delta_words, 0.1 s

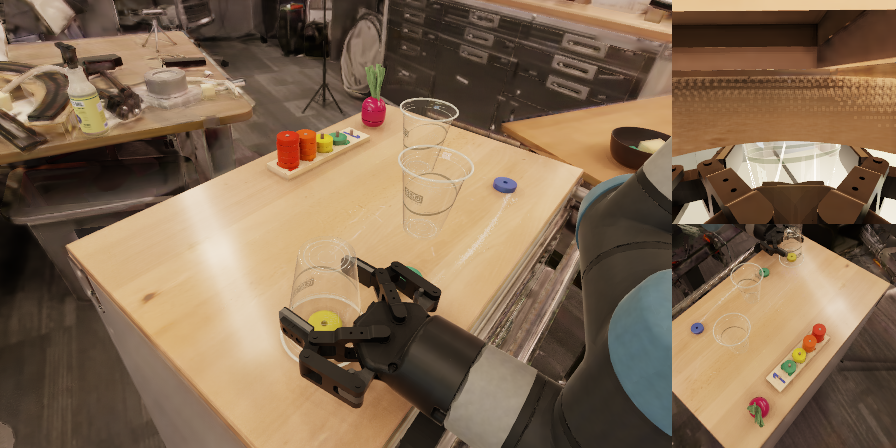R -6 293 270, -78 0 63, -63 1 -78, 85. Camera 349, 2 61 79, 100 -4 0

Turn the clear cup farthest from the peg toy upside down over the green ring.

R right 1 up 1 open 1
